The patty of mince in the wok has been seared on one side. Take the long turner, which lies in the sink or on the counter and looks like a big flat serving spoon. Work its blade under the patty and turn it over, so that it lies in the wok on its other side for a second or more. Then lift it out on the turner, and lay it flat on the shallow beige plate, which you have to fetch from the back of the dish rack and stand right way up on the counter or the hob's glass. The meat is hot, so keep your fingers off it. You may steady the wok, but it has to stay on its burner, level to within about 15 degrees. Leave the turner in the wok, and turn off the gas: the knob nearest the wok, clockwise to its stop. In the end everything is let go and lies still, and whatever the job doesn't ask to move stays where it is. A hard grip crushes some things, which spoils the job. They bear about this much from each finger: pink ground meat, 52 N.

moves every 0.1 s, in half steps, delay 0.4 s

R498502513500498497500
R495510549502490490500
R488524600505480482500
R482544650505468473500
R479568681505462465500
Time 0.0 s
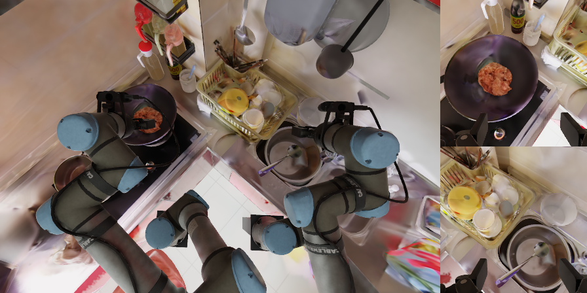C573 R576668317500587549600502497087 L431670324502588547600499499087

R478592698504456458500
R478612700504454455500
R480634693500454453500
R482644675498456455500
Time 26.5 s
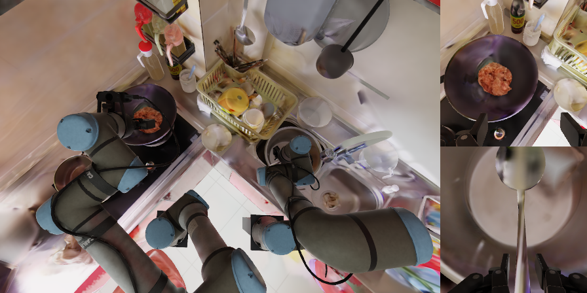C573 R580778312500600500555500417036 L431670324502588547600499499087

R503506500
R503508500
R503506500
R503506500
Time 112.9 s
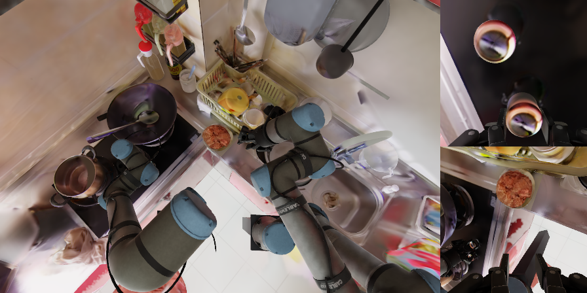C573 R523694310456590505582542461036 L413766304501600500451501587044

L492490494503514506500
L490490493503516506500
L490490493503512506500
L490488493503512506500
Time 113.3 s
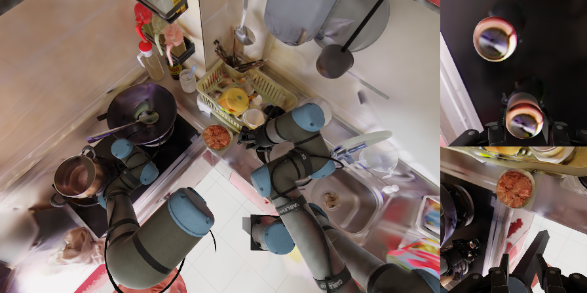C573 R523694310456590505582542461036 L414767304502600499449502586044

L486486491504516507500
L486482491504516507500
L485482490504518507500
L486482491503514509500
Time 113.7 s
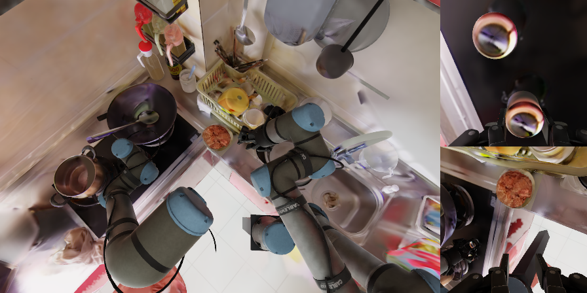C573 R523694310456590505582542461036 L414768304503600499449503586043

L485480490504512507500
L486488491501510507500
L483482488503514509500
L480482488504514510500
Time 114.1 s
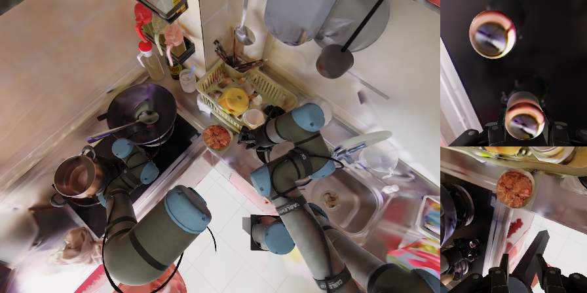C573 R523694310456590505582542461036 L414768305503600499451503587043

L480480488504512510500
L480478488503512509500
L494494494
L490492493
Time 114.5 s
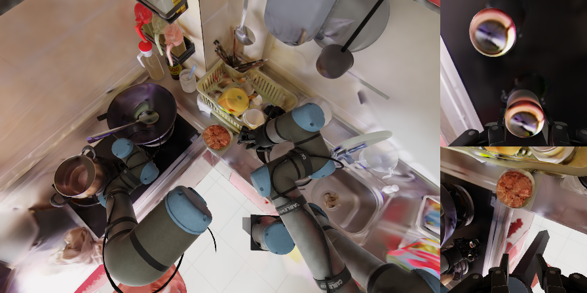C573 R523694310456590505582542461036 L415768305504600499450503587043

L490490493
L492490494
L490492493
L490488493
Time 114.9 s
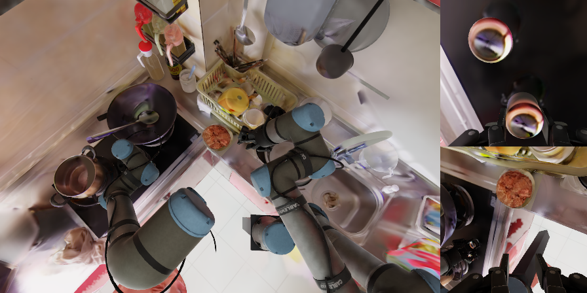C573 R523694310456590505582542461036 L414767304502600500454501589043

L487488493500502506500
L487488493500502506500
L488484490501502507500
L489488491
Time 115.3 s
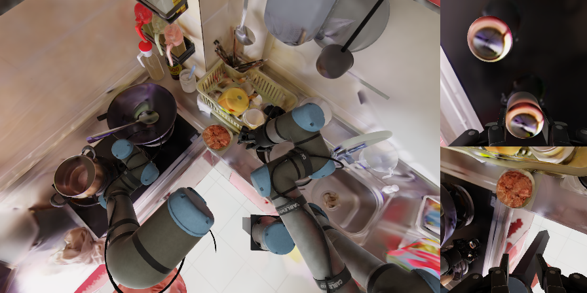C573 R523694310456590505582542461036 L414767304502600500454501589043

L488484490
L489484491
L489494491
L488486490
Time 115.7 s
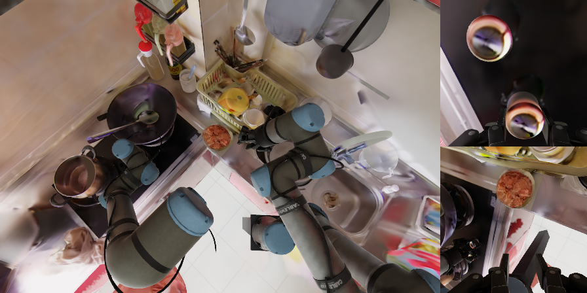C573 R523694310456590505582542461036 L414768304502600499455501589043

L497500494
L497500494
L497498494
L494500494
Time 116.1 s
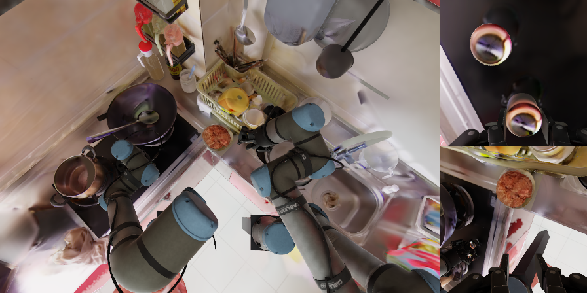C573 R523694310456590505582542461036 L413766304500600501455499589044

L494496494
L493492493
L493494493
L493496493
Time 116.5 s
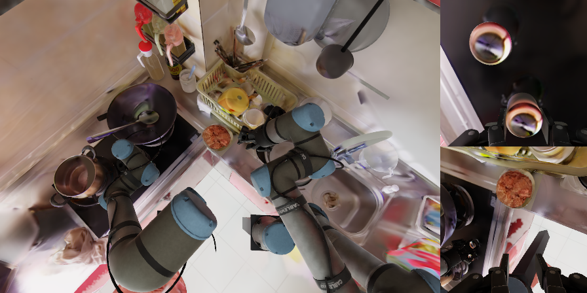C573 R523694310456590505582542461036 L413766304501600500455500589044

L493492493
L490490493
L489490491
L489492491
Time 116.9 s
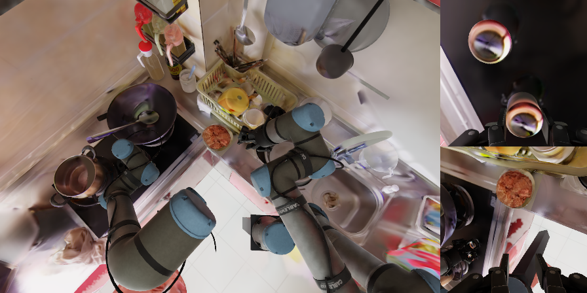C573 R523694310456590505582542461036 L414767304501600500455501589043

L488486490503498506500
L488490490
L496500496
L494496494
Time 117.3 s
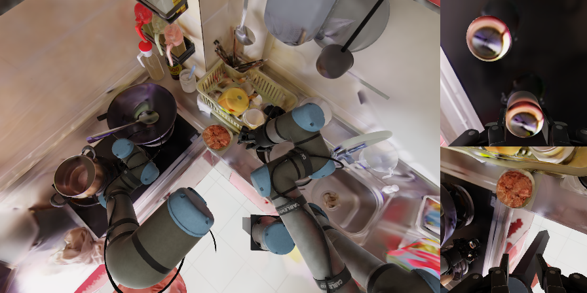C573 R523694310456590505582542461036 L414767304502600499455502589043

L493494493
L493498493
L492494491
L492494491
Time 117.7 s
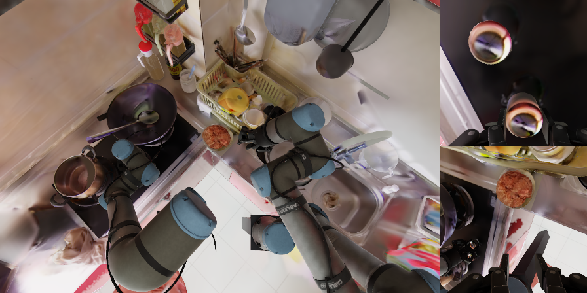C573 R523694310456590505582542461036 L413766304501600500455500589044

L494498494
L490494493
L490490493
L487490493
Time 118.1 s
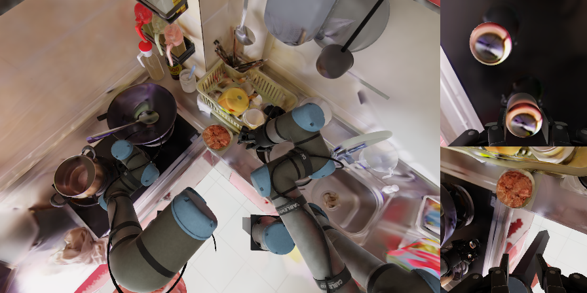C573 R523694310456590505582542461036 L413766304501600501455500589044

L487492493
L486490491
L485486490
L485488490
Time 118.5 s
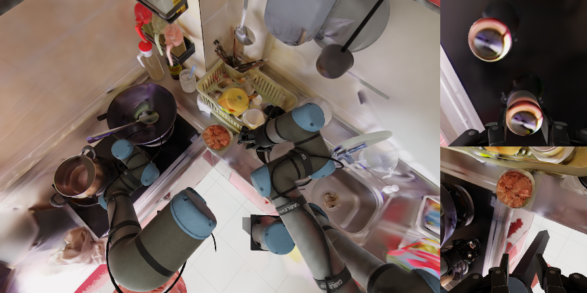C573 R523694310456590505582542461036 L414767304502600500455501589043

L482484490
L485488490
L482484490
L480480488501500507500
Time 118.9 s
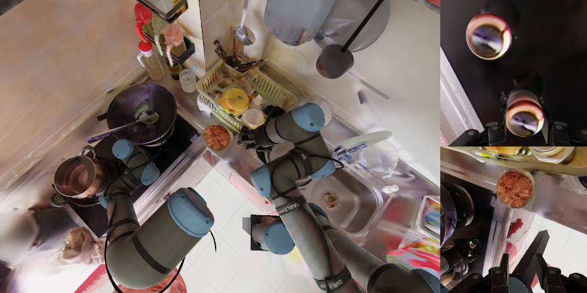C573 R523694310456590505582542461036 L414767305502600500455501589043

L486494491
L482488490498500507500
L485492490
L492494494
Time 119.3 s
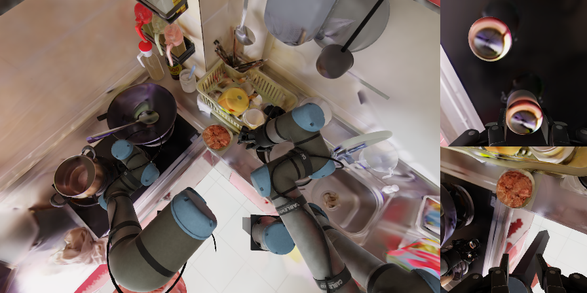C573 R523694310456590505582542461036 L414767305502600501455500589043

L490494493
L490490493
L487492493498500504519
L500500500500500500519
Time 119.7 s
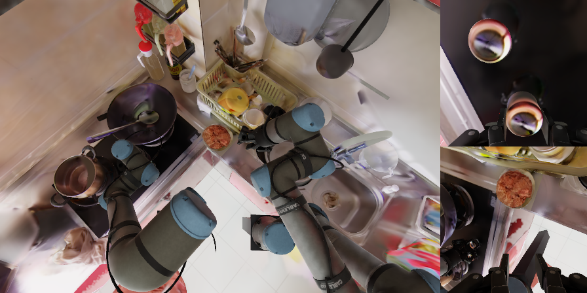C573 R523694310456590505582542461036 L414767304502600500455500589043

L500500500500500500519
L507506504501500499508
hold
hold
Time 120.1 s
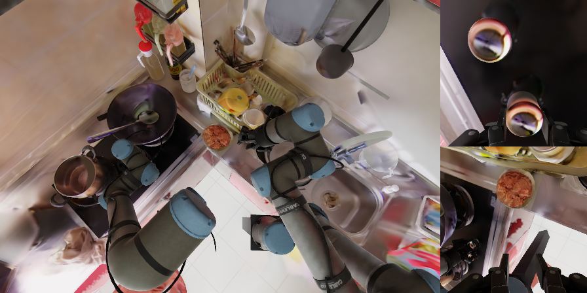C573 R523694310456590505582542461036 L413766304501600500455500589049

hold
hold
L500478500
L500456500
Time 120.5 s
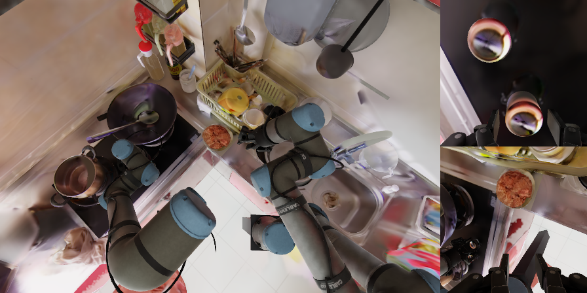C573 R523694310456590505582542461036 L414767304501600500455500589062

L503432494
L507426487
L519414465
L528408448
L521438461
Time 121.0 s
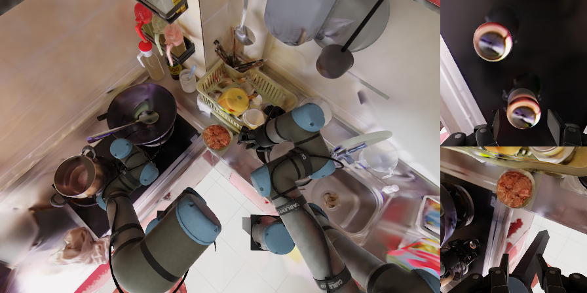C573 R523694310456590505582542461036 L414762304501600500455500589062

L507474485
hold
hold
hold
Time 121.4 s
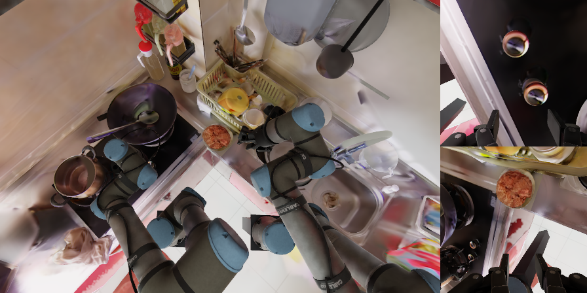C573 R523694310456590505582542461036 L418747298501600500455500589062

hold
hold
hold
hold
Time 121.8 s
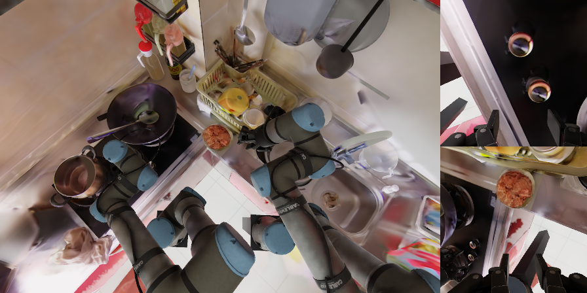C573 R523694310456590505582542461036 L418745297501600500455500589062

hold
hold
hold
hold
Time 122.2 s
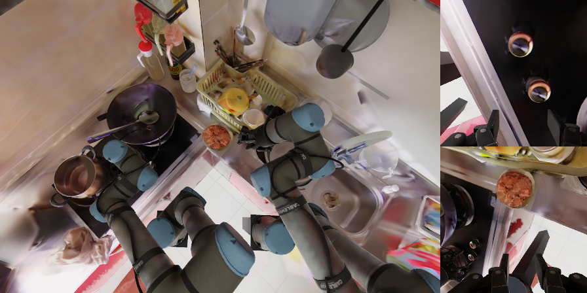C573 R523694310456590505582542461036 L418745297501600500455500589062

hold
hold
hold
hold
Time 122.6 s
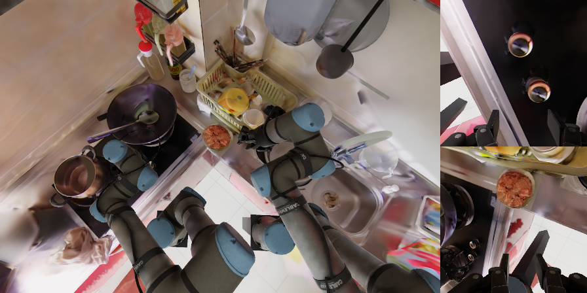C573 R523694310456590505582542461036 L418745297501600500455500589062

done
